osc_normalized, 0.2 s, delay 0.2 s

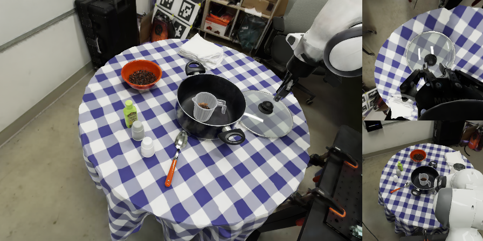R 463 -115 115, -1 -2 -100, -17 98 -2, 39. Camera 456 516 573, 32 -50 -80, -75 -65 11

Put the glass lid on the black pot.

[-0.003, -0.002, -0.002, 0.000, 0.000, 0.000, 0.08]
